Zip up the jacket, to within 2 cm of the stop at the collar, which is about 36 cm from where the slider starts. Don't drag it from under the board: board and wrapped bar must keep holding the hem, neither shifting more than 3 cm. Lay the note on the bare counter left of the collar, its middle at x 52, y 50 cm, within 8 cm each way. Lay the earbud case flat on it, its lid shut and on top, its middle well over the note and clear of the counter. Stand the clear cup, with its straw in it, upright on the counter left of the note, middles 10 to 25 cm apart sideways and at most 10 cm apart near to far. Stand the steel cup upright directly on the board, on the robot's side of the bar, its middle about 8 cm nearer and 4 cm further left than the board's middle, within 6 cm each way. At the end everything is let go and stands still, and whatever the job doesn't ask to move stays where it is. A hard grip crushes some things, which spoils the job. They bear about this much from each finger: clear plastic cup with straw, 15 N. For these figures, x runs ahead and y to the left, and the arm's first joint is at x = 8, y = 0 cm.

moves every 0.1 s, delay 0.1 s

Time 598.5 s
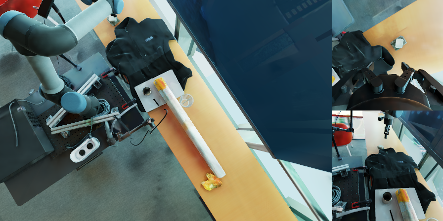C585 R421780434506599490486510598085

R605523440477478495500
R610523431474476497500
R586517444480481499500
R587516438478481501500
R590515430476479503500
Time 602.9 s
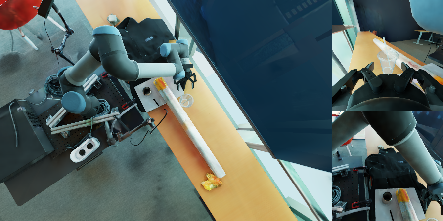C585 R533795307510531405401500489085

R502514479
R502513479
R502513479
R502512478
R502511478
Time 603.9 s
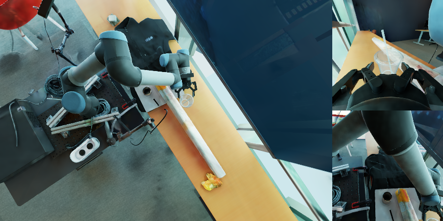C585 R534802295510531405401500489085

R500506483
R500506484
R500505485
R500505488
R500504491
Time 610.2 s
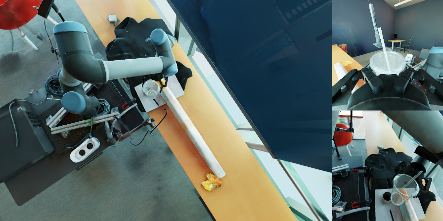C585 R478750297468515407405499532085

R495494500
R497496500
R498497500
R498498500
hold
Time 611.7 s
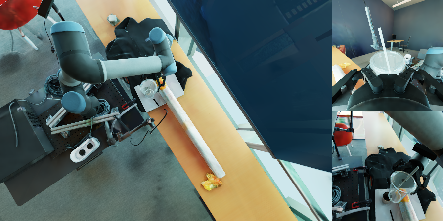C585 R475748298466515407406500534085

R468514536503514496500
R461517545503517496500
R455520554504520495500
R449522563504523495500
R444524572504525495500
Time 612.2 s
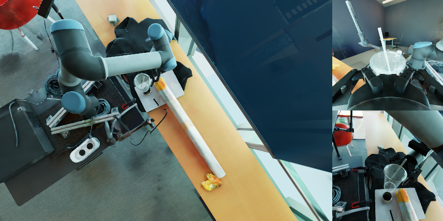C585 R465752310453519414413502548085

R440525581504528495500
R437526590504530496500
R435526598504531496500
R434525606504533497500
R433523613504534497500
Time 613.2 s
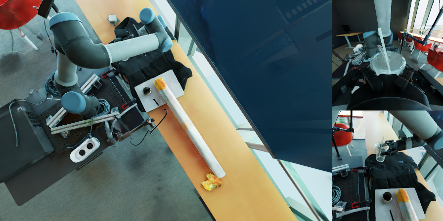C585 R429765364415530457456503590085

R447510623502534503500
R461507595502526503500
R463505595502526504500
R466503595502526505500
R465501602502528506500
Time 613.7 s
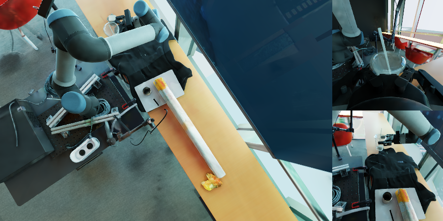C585 R415767396405528486486500599085

R466499606502529507500
R468497605501529507500
R472496600501528508500
R476495592501526508500
R480494584501523508500
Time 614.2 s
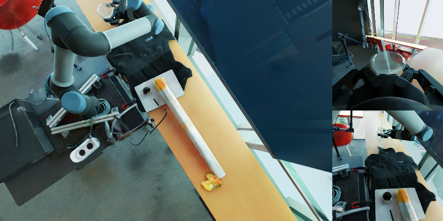C585 R404767427404522516515498599085

R483494574501521508500
R486494564501518507500
R489495553501515507500
R492496542501512505500
R495498530501508504500
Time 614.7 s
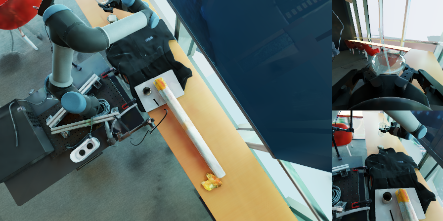C585 R399764448408514536536499593085

R497499519500505503500
R499501511500503502500
R500501506
R501502503
R501502502
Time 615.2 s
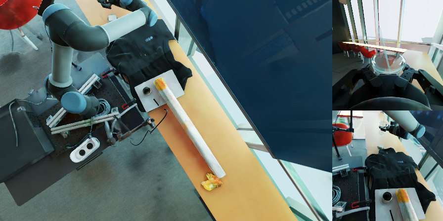C585 R398764454410511541541499591085

R501502501
hold
hold
hold
hold
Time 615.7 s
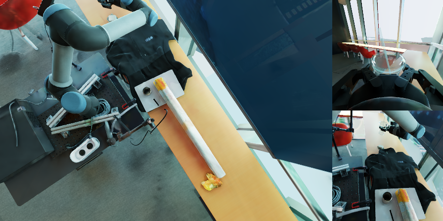C585 R398764455410511542542500591085

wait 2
R500501500
R500506503500500499500
R501512507499500498500
R501520513498500496500
R501529518497500495500
R501535523496501494500
R501541527495502494500
R501544531495502494500
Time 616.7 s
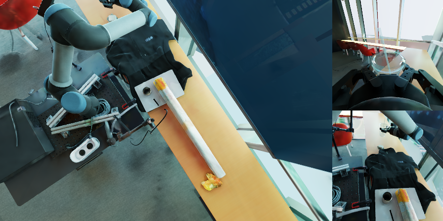C585 R399770459410516541542499591085

R500545533495503493500
R499544535495504493500
R498543535496505493500
R496540534496505494500
R495536532497506495500
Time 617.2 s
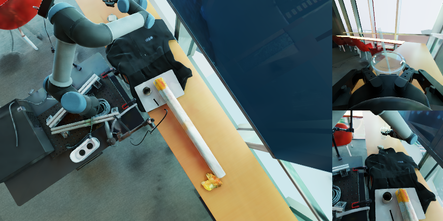C585 R399783469413524543545500589085

R493532530497506496500
R492528527498506496500
R491523523498505497500
R491519519499505498500
R492514515499504498500
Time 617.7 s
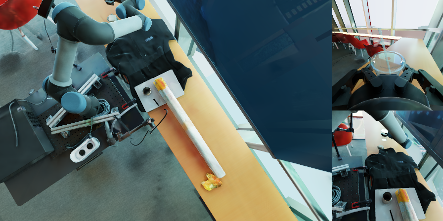C585 R398793478417530548550500587085

R494511510499503499500
R495507506
R497505503
R498503501
R498502500
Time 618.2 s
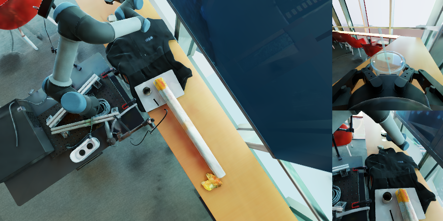C585 R396795481419531550553500585085

R498502500
R499502499
R499501499
hold
hold
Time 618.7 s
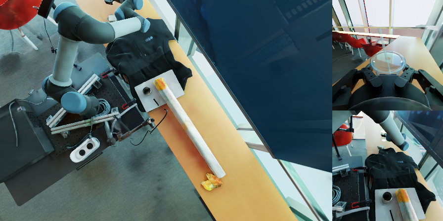C585 R396796481419531550553500585085

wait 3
R500505500
R500511501
R500517501
R501517501
R501517501
R501516501
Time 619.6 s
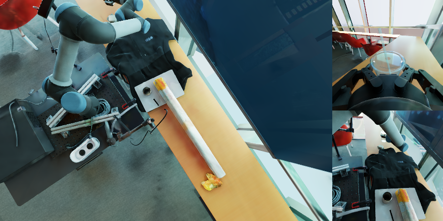C585 R396799481419531550553501585085

R501515501
R501514501
R501513501
R501511501
R506506498
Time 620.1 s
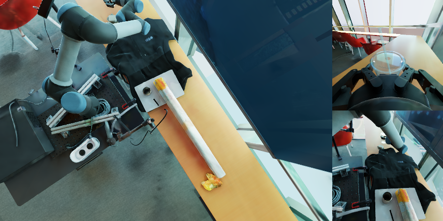C585 R396804481419531550553501585085

R511501495
R515497492
R514496493
R516493492
R517492491
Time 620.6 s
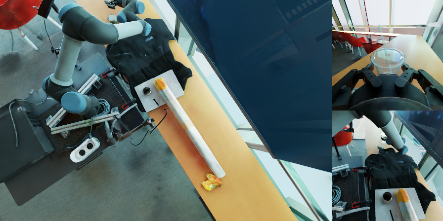C585 R398805479419531550553501585085

R520490490
R521489489
R517491491
R522481488
R527472485
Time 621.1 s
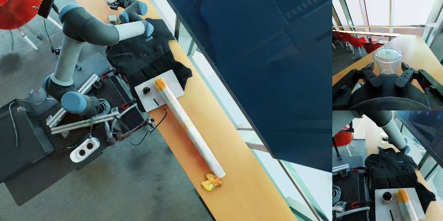C585 R403803476419531550553501585085

R530451484
R531433483
R524442487
R517455492
R511471496
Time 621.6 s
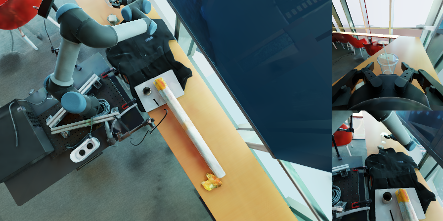C585 R410791472419531550553501585085

R507483498
R505489500
R504492500
R503494501
R502496501
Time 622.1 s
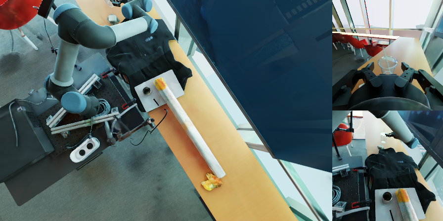C585 R412786471419531550553501585085

R501499501
R500500500
hold
hold
hold
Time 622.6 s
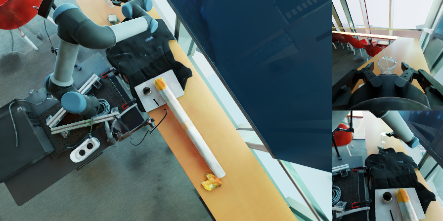C585 R412785471419531550553500585085

hold
hold
hold
hold
hold
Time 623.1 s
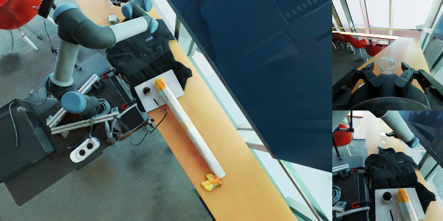C585 R412785471419531550553500585085

hold
hold
hold
hold
hold
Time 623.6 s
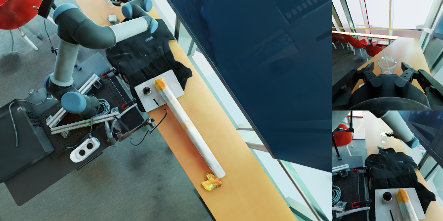C585 R412785471419531550553500585085

done
